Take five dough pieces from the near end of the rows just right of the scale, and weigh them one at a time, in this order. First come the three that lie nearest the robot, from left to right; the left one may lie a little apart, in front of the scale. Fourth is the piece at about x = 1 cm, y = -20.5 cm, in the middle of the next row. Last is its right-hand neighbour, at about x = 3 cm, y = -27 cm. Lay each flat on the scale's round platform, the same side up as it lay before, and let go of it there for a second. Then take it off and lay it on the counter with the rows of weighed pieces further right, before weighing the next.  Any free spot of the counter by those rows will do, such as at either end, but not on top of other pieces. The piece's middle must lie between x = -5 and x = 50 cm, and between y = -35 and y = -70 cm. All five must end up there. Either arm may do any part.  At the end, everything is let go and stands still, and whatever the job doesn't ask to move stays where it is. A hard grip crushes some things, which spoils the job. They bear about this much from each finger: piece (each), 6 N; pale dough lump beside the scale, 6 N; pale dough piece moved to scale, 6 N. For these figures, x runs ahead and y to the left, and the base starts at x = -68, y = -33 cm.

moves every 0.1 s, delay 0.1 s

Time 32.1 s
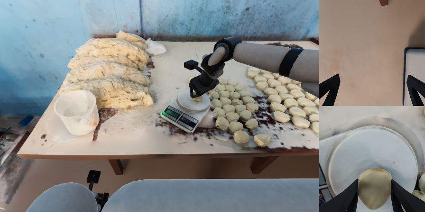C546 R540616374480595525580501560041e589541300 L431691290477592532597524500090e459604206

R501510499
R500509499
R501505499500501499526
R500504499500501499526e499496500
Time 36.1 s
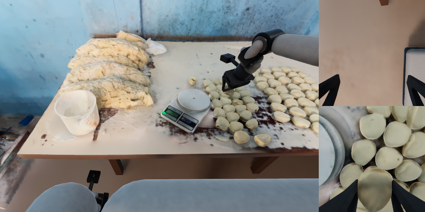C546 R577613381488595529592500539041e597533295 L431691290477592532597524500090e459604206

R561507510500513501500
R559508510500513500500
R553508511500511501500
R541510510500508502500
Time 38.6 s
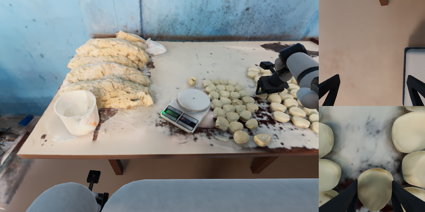C546 R622628390497595532599499511041e588551303 L431691290478592532597524500090e459604206

R498503501
R498501501
R498499501
R498499501
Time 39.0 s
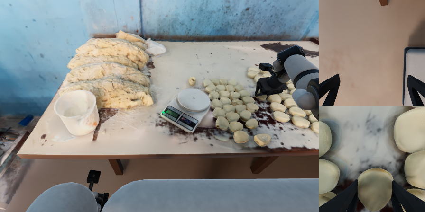C546 R622629390497595531599499511041e587553303 L431691290478592532597524500090e459604206

hold
hold
hold
R501499501500500500514
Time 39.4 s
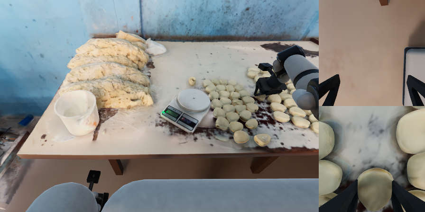C546 R621629391496595532599500511041e587553303 L431691290478592532597524500090e459604206

R500499501500500500514
R499500501500500500509
R497501500
hold
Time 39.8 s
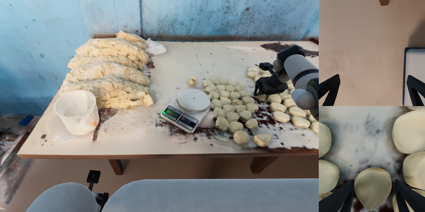C546 R622629391497595532599499511054e587553303 L431691290478592532597524500090e459604206

hold
R501493499
R501488499
R503478499
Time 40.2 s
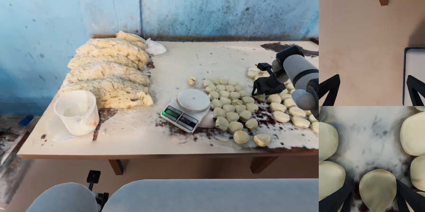C546 R619629391494595531599502513054e588552303 L431691290478592532597524500090e459604206

R509469500
R507466495501500498519
R502478490500499499519
R499479482500498499511e540497471
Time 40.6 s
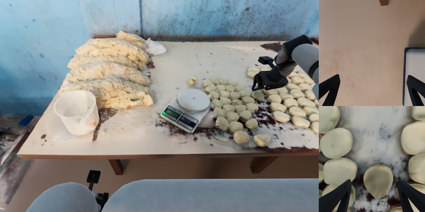C546 R616620390493595531599502515067e593545300 L431691290478592532597524500090e459604206

R491484467500494498500e554505454
R495497468499495497500
R493510456497495497500
R480507449498490498500
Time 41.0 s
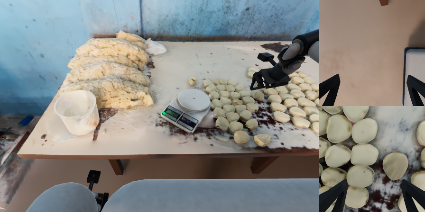C546 R610614382491594533597502523072e608544288 L431691290477592532597524500090e459604206

R468504442498485499500
R475503443499486497500
R475503443499487497500
R471503444499486498500
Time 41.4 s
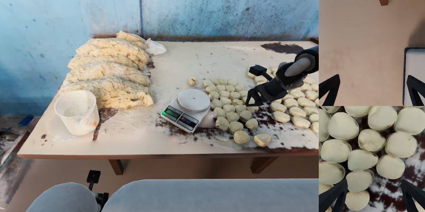C546 R595615360485594529591501542072e619540272 L431691290478592532597524500090e459604206

R471503445500487499500
R475505451500490499500
R478507457499493498500
R485508469500495498500
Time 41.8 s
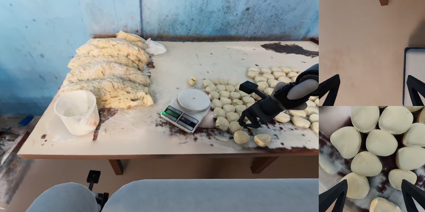C546 R581617339480594526581501558072e622531262 L431691290478592532597524500090e459604206

R488508477500497499500
R497505489
R502502496
R503500500
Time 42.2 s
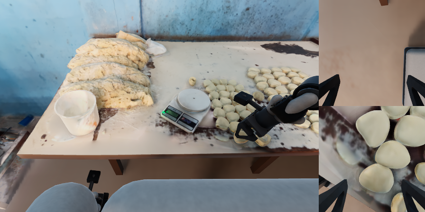C546 R576620331479595524579502561072e623530260 L431691290478592532597524500090e459604206

R504500500
R503500500
R503500500
R502500500
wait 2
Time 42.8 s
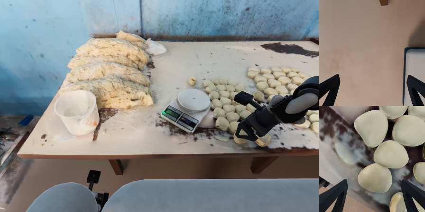C546 R577620331480595525579501561072e623530260 L431691290478592532597524500090e459604206

hold
R502505499
R502510499
R501514498
R501515499
R498514500
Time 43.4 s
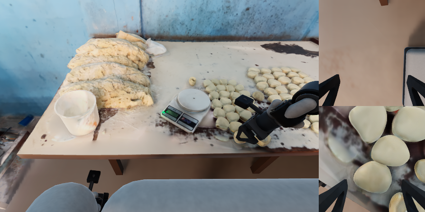C546 R579624330481595525579500561072e623531260 L431691290478592532597524500090e459604206

R497513501
R497510501
R498507501
R498503501500500501484
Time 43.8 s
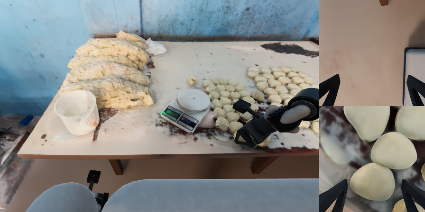C546 R579629330481595525579500561072e623534261 L431691290478592532597524500090e459604206

R498501502500500501484
R497500502500499501491
R498500501
R498500501
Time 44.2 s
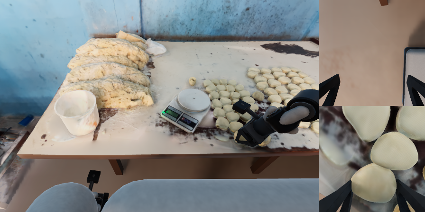C546 R579629330481595525579500561055e623535261 L431691290478592532597524500090e459604206

R498499501
R498499501500500500493
R499499501500500500493
hold
